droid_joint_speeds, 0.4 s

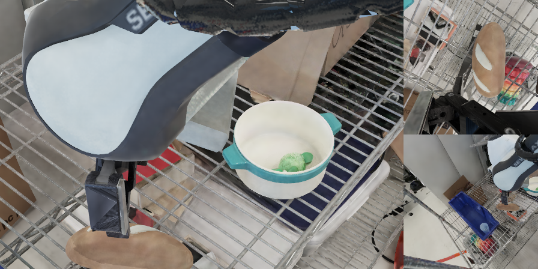R joints 11 38 -2 -103 1 141 -27, 647 107 121, 0 0 -100, -58 82 0, 88. Camera 341 336 606, 46 -51 -72, -74 -67 0

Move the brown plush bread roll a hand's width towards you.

[-0.01, -0.01, 0.01, 0.00, -0.01, 0.00, 0.00, 0.00]
